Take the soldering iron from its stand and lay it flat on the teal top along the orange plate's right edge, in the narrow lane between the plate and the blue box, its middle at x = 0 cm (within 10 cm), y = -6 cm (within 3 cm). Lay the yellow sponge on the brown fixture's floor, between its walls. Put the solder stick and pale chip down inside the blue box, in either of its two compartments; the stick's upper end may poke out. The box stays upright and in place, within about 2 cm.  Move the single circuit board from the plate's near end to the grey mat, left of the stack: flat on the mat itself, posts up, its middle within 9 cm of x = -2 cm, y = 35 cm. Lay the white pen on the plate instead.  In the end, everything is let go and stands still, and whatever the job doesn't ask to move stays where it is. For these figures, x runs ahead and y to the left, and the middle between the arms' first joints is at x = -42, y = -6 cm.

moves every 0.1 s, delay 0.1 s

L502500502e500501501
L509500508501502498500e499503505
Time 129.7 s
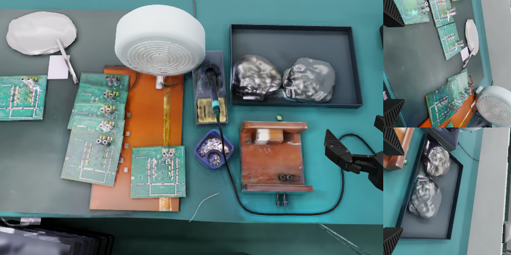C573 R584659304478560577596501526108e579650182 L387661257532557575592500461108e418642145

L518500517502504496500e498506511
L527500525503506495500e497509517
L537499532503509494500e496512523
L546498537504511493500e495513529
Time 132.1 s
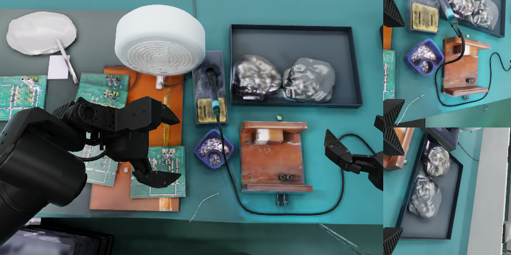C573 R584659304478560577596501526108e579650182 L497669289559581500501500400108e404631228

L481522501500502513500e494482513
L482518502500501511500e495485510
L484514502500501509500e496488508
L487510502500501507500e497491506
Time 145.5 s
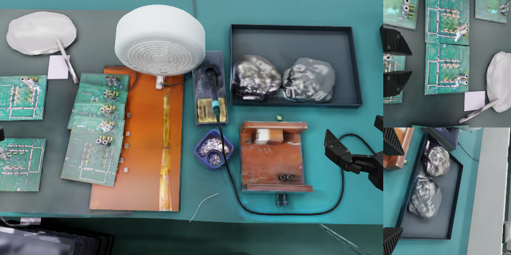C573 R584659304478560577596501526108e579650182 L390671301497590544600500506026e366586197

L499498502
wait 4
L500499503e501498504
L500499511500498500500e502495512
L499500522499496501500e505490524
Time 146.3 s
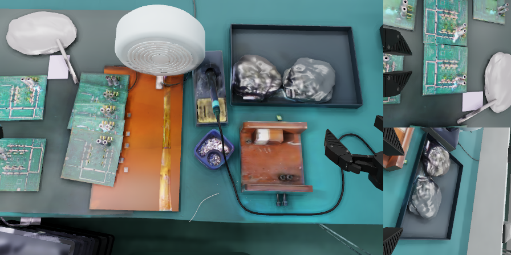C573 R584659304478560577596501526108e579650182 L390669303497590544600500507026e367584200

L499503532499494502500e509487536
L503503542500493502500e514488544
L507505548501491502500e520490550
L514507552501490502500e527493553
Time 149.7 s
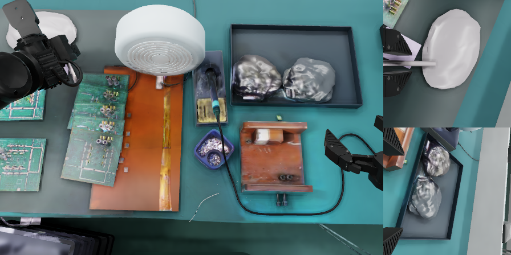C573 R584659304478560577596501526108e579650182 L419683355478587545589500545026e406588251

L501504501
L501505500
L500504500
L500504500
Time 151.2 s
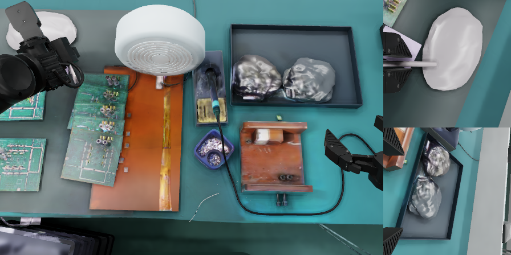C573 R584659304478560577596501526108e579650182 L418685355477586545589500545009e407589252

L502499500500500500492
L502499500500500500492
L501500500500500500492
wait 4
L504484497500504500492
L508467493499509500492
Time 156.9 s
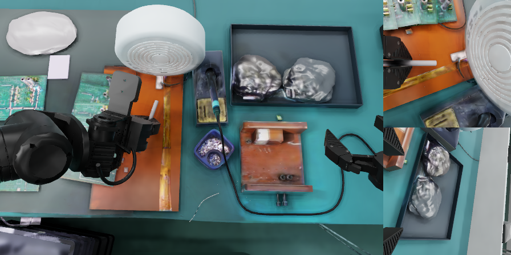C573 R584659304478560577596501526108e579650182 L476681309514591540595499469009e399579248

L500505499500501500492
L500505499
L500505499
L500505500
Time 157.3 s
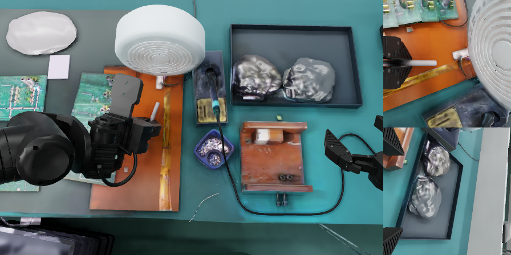C573 R584659304478560577596501526108e579650182 L477682308514591540595499468009e399580248

L500505500
L501505500500501500492
L501505499
L500505499
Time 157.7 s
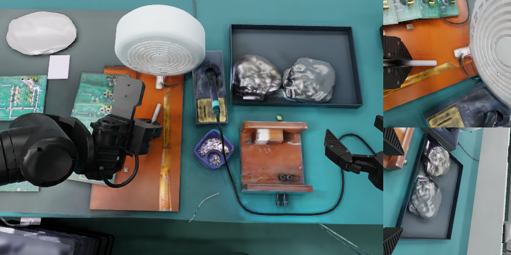C573 R584659304478560577596501526108e579650182 L477684308515591540595499468009e400581248

L499504499
L499502500
hold
hold
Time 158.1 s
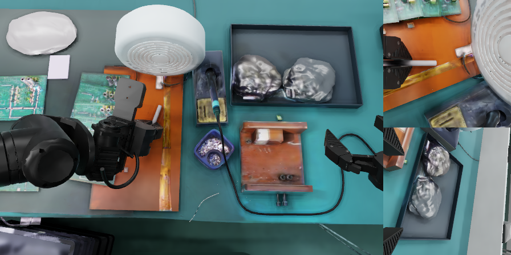C573 R584659304478560577596501526108e579650182 L477685308515591540595499468009e400581248

hold
hold
L500501501500500500514
L500500501500500500512
L500500500500500500509
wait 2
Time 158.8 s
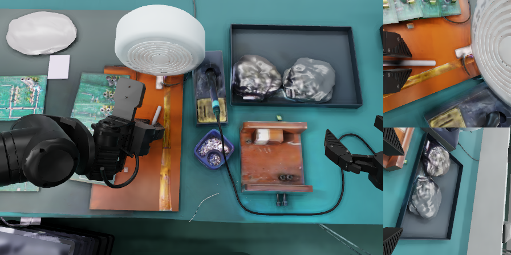C573 R584659304478560577596501526108e579650182 L477685308514591540595499468019e400581248

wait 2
L502487495502501500500
L504474491504501499500
L510467479509502496500
L515469467514503494500
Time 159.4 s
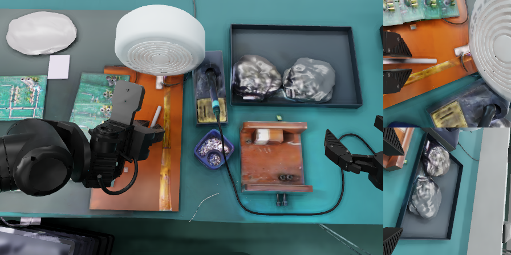C573 R584659304478560577596501526108e579650182 L478676305516587547594500467019e396581245

L518474455513504494500
L517477454512503494500
L514481463510503495500
L510487469506502496500
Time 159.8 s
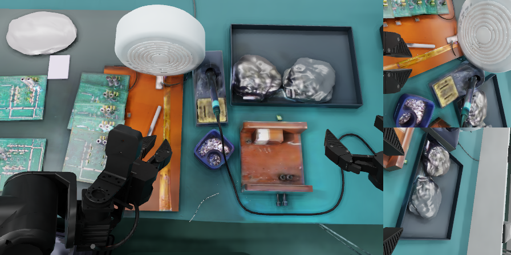C573 R584659304478560577596501526108e579650182 L485665290525574562593500462019e388583239

L505494484503501498500
L502500493
hold
hold
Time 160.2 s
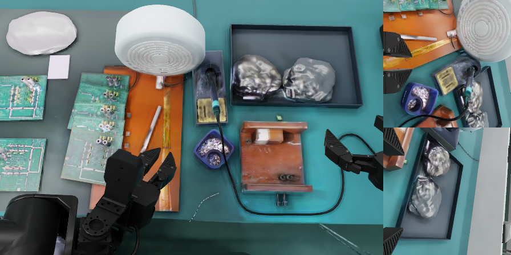C573 R584659304478560577596501526108e579650182 L486664286527572564592500462019e387586238

hold
L501501498e500503499
L506505494500502499500e501509500
L513510488501504499500e502517500
L517515482501505500500e504526500
L522518477501506499500e506533498
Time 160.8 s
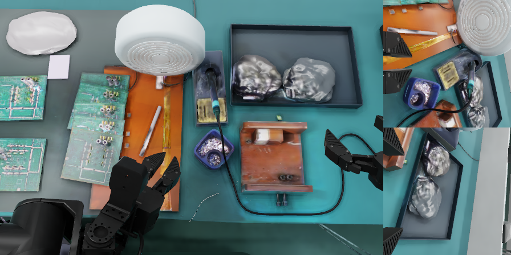C573 R584659304478560577596501526108e579650182 L491667282530570564590500457019e388593237

L524519474501506498500e506539495
L523520472501505498500e506543490
L522519472501504497500e506545486
L520518473502502497500e506545481
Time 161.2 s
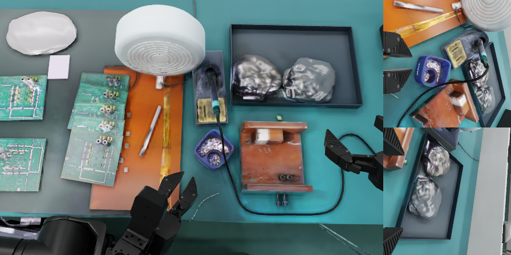C573 R584659304478560577596501526108e579650182 L501673272538567564587499450019e391608234

L516517475502501498500e507543477
L512517476501499498500e506540474
L506514481502497499500e505535472
L503513483501497499500e504529473
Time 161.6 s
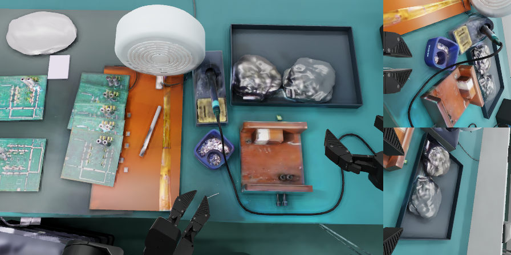C573 R584659304478560577596501526108e579650182 L506679263539562568587499451019e393624225

L501511486500497500500e503523476
L499509490500497501500e503517481
L500506494e502510488
L500504498e500504495
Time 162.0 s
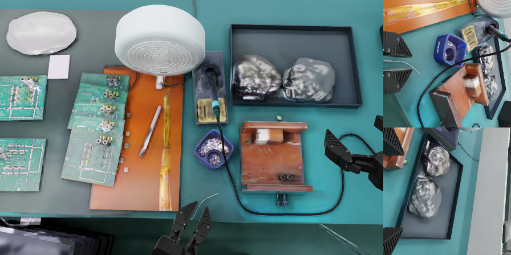C573 R584659304478560577596501526108e579650182 L506682259536562570589500454019e394631217

hold
hold
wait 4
L499501500
L499503501
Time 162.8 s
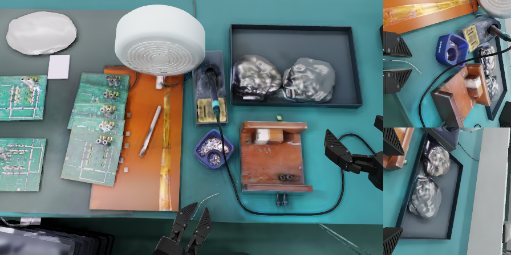C573 R584659304478560577596501526108e579650182 L506682259536562570589500454019e394632216

L498504501
L497504501
L497505501
L498504500
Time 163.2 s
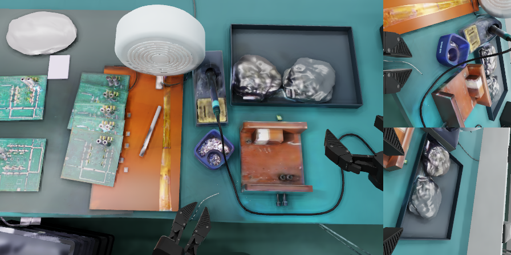C573 R584659304478560577596501526108e579650182 L506684259536562570589500454019e394632216

L499504500
L499504500
L499505500
L499505499
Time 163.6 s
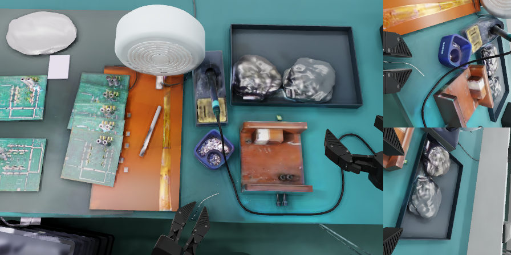C573 R584659304478560577596501526108e579650182 L505685259536562570589500454019e394632216

L500503499
L500503500
L500504500
L499505499
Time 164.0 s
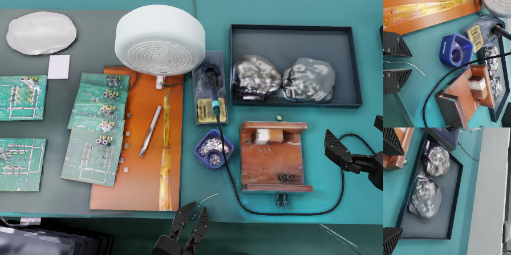C573 R584659304478560577596501526108e579650182 L505686260536561570589500454019e394632215

L500500500
L500500500500500500500
hold
hold
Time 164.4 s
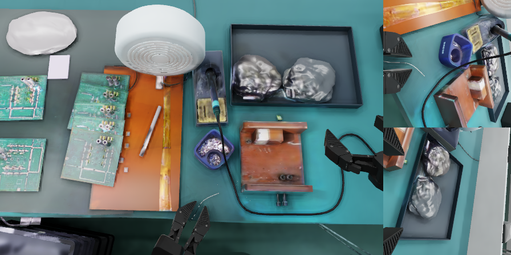C573 R584659304478560577596501526108e579650182 L505686260537561570589500454019e394633215

L500500500500500500481
L500500500500500500481
L499501500500500500488
hold
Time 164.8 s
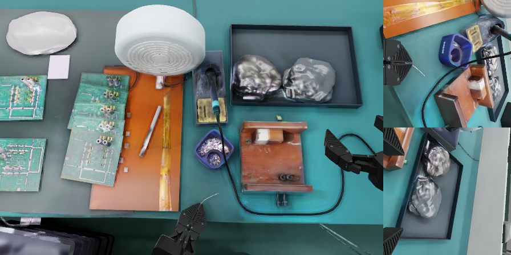C573 R584659304478560577596501526108e579650182 L506686260537561570589500454001e394632216

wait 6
L499487502499501500500
L499475504499501501500
L498466518497506502500
L497467529494511503500
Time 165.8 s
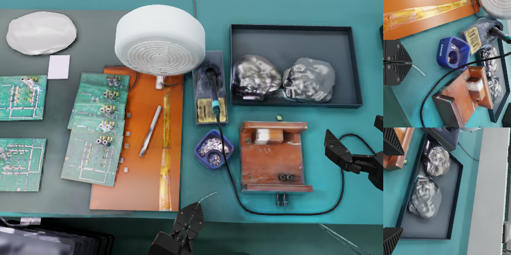C573 R584659304478560577596501526108e579650182 L505681260538567564586499450001e392627219

L492465541496510505500
L493468538496510505500
L494474533498508503500
L494479528499506503500
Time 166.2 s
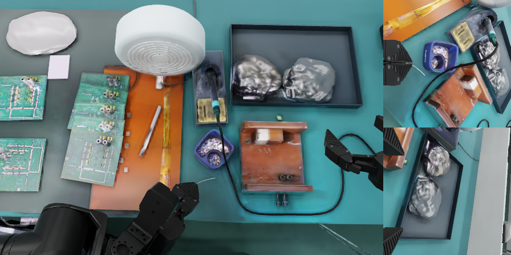C573 R584659304478560577596501526108e579650182 L501671273542575552578499438001e388614228

L498488514499504502500
L501492509
L503497500
L503497499
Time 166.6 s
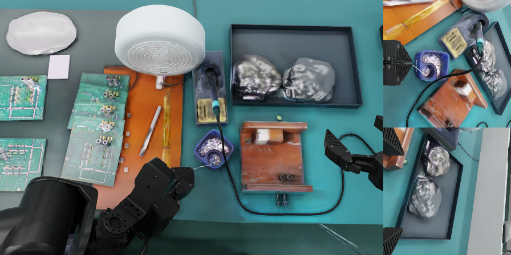C573 R584659304478560577596501526108e579650182 L500669277542576550577500436001e388610230

L503497499
L503497499
L502498500
hold
hold
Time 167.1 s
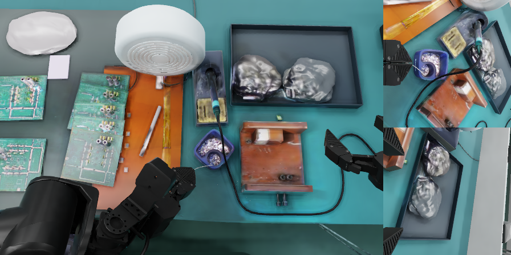C573 R584659304478560577596501526108e579650182 L500668277542576550576500435001e389609232

hold
L501498505498503502500
L502497510496505505500
L501495515498503505500
L502495515497504505500
L502497515495506506500
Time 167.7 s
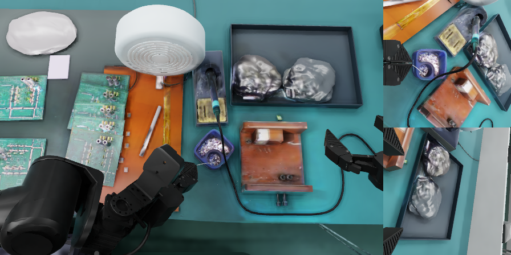C573 R584659304478560577596501526108e579650182 L502668279540582541571501429001e392606237

L502494519496505506500
L500495515497503504500
L501496514497504505500
L501497514496505506500
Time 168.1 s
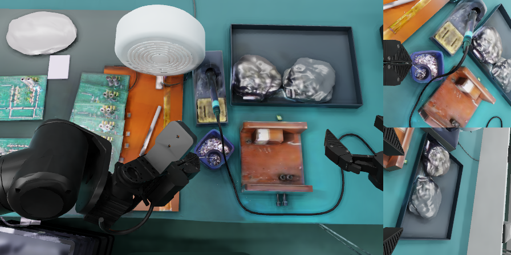C573 R584659304478560577596501526108e579650182 L502666284536587533565502424001e399601244

L502495517495505506500
L500497513496503505500
L501497514497504505500
L501499513495506506500
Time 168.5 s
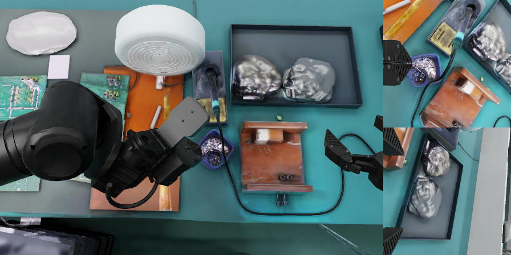C573 R584659304478560577596501526108e579650182 L503665289532592524559501419001e407596250

L502496517496505507500
L500497514497503505500
L502502510498502503500
L503508508498501503500
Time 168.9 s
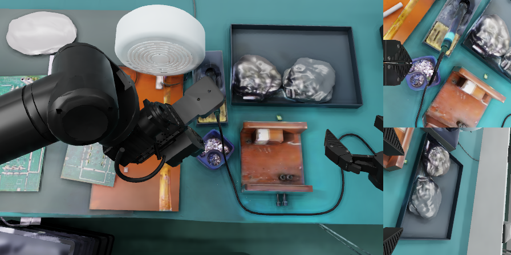C573 R584659304478560577596501526108e579650182 L504664294527595518553501415001e416591255

L506509505498502503500
L504508506498502502500e513489505
L503507505498501502500e511487504
L501506507499500503500
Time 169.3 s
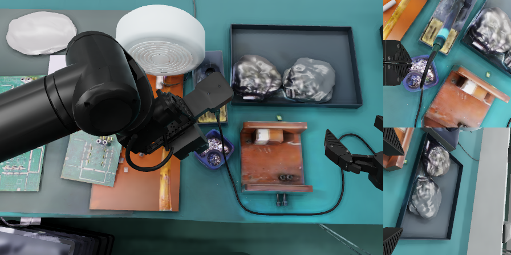C573 R584659304478560577596501526108e579650182 L507667295524596514551500414001e421589257

L503506506499501502500
L501505504
L501505502
L501505501e503494501
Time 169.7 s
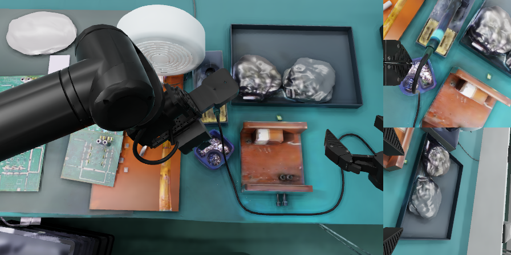C573 R584659304478560577596501526108e579650182 L508669297522597513550500413001e424587258

L502506500e503493501
L501505502
L502505500
L502505501
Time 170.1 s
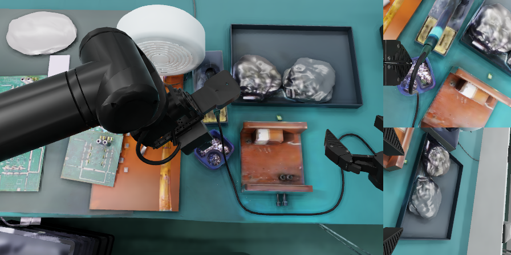C573 R584659304478560577596501526108e579650182 L509670297522597513550500413001e425586258

L501505501
L502506500
L502506500
L502506500
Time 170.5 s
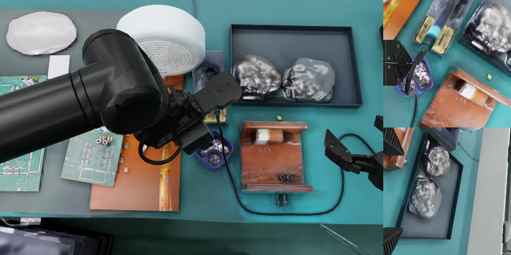C573 R584659304478560577596501526108e579650182 L509672297522597513550500413001e426586258

L502506500
L502506500
L501506500
L501504500
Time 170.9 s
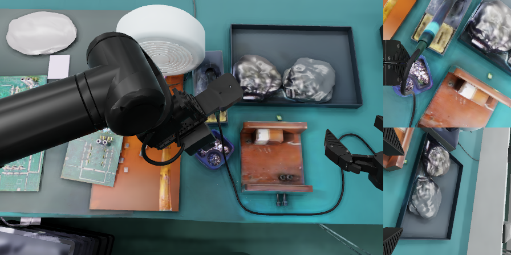C573 R584659304478560577596501526108e579650182 L510673297522597513550500413001e427587259

L501503500
L500502500
L500502500
L500502500
L500502500
hold
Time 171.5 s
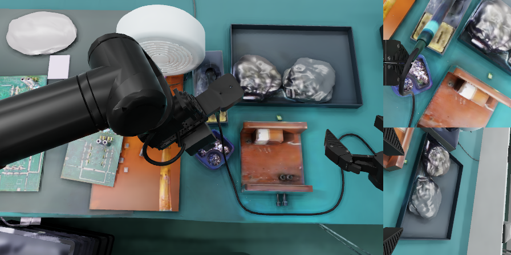C573 R584659304478560577596501526108e579650182 L510674297522597513550500413001e427588259

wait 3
L500500500500500500514
L500500500500500500514
L500500500500500500511
L500500500500500500505
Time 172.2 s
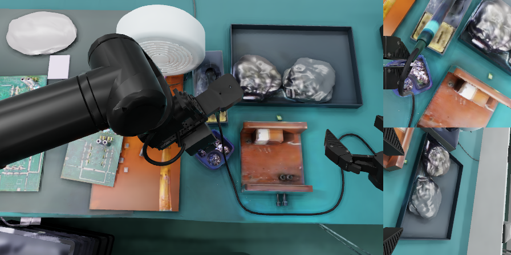C573 R584659304478560577596501526108e579650182 L510674297522597513550500413012e427588259

hold
hold
hold
hold
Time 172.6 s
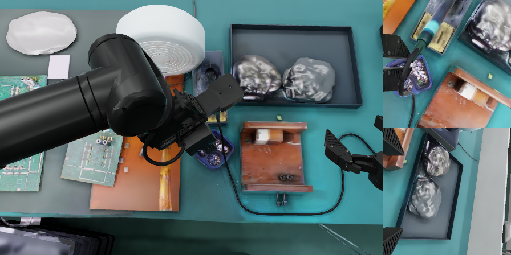C573 R584659304478560577596501526108e579650182 L510674297522597513550500413014e424587258

L488489498
L477477496
L465468496504500495510
L461466493507501490510
L456467491507500488518
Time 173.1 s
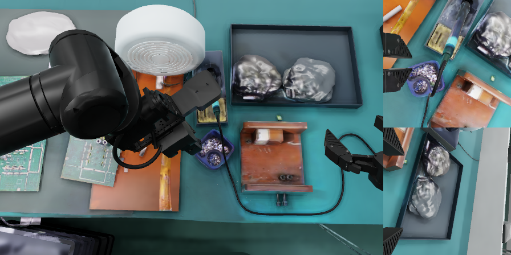C573 R584659304478560577596501526108e579650182 L497664295529594517551500414021e409585252

L460467488507501487513
L458469488507501488519
L458469487507501488514
L459469489507500488519
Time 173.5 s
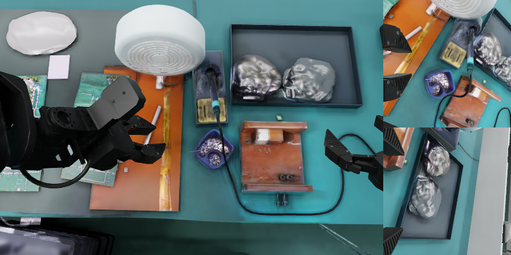C573 R584659304478560577596501526108e579650182 L479651291546585526550500413041e383584232

L459470489507500488513
L466476491506500491514
L473482492504500493509
L487490495502500496506
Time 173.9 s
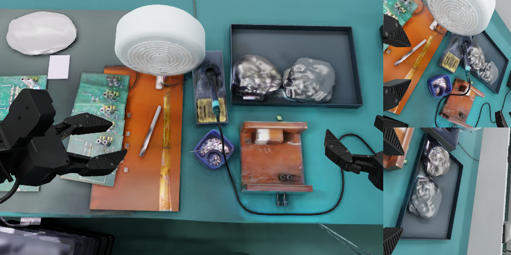C573 R584659304478560577596501526108e579650182 L465640288558575532549500413058e370584211

L495497499
L502499498
hold
hold
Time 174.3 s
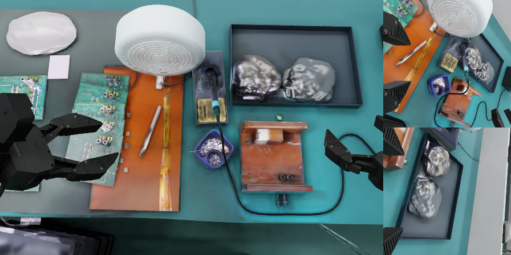C573 R584659304478560577596501526108e581650181 L464640287558575533550500413060e368584207

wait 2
Re513495495
Re527490491
R504500498e533487489
R505501498e533484489
R509501498e536481488
